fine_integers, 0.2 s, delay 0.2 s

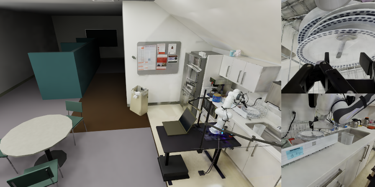R 690 317 308, 60 -17 -78, 38 92 9, 57. Camera -1537 -1760 1689, 11 90 -43, 99 -13 0
68953,31669,30767,5164,24193,-528,5694

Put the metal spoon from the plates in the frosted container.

70414,32974,29520,5457,23806,-941,5689
